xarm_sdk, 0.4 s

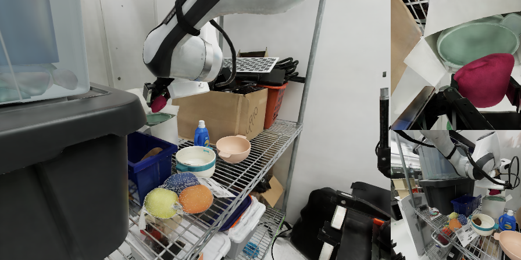R 921 -61 195, 66 -3 -75, 5 100 0, 54. Camera 344 340 360, 65 -67 -37, -72 -69 -1
arm.set_servo_cartesian([920.6, -61.3, 194.8, 179.8, 41.4, 176.8])
arm.set_gripper_position(546)

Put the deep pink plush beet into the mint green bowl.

arm.set_servo_cartesian([926.0, -59.0, 197.2, 179.8, 42.8, 176.2])
arm.set_gripper_position(140)
